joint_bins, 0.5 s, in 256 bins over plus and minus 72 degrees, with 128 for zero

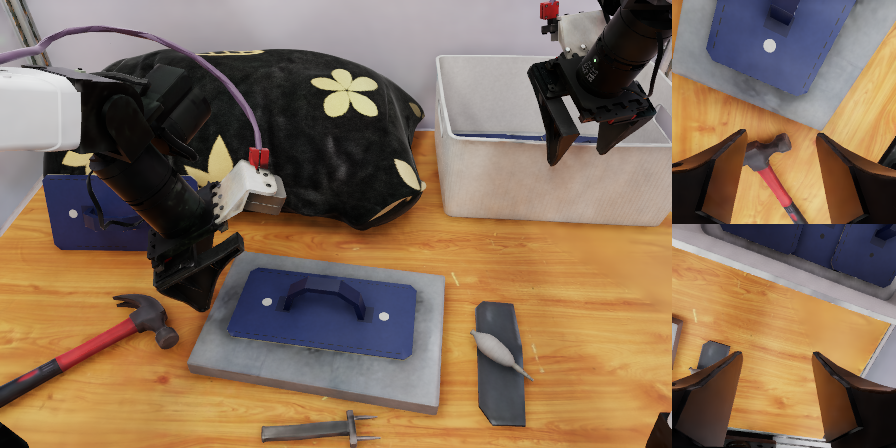R joints 0 103 99 -61 -3 -16, 401 -307 187, 41 7 -91, 27 -96 6, 65. L joints -25 85 60 -49 19 46, 243 155 100, 8 -40 -91, -96 -28 3, 65. Camera -155 -23 549, 75 4 -67, 3 -100 -2

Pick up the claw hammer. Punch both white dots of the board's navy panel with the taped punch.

144 121 115 119 133 128 189 145 115 114 132 132 128 188
